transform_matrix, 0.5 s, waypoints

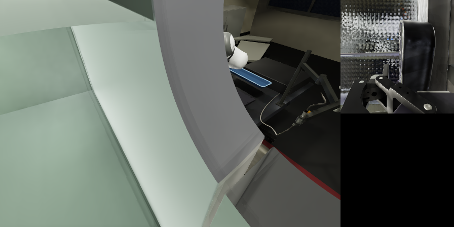R 471 156 220, 97 -26 0, 1 3 -100, 88. Camera 886 615 957, -45 -61 -66, -80 60 0
matrix: -0.259 0.014 0.966 0.471 -0.965 0.033 -0.259 0.156 -0.035 -0.999 0.005 0.220; gripper: 0.088

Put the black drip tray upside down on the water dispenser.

matrix: -0.251 -0.002 0.968 0.469 -0.968 -0.002 -0.251 0.151 0.002 -1.000 -0.001 0.222
